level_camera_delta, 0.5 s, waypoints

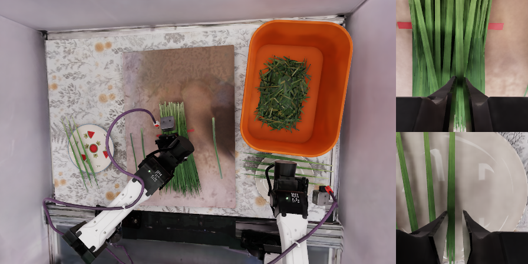R 189 841 -243, 42 91 -8, -8 -5 -100, 21. L -192 797 -126, -7 95 32, 99 2 17, 6. Camera 872, -15 99 -8, 99 15 0

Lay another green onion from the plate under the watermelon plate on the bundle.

R500493502503500500483 L501488500502500498515
